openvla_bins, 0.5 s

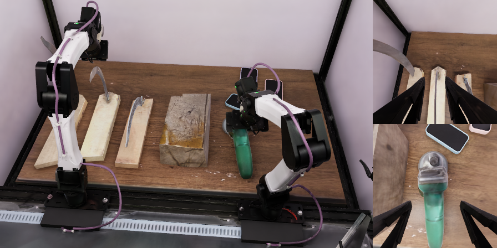R 201 11 1320, -1 31 95, 100 -1 1, 87. L -326 -247 1391, -5 13 99, 100 1 5, 35. Camera 1045, 0 -71 -70

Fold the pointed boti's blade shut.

128 128 128 128 128 128 254 127 161 138 131 132 130 104
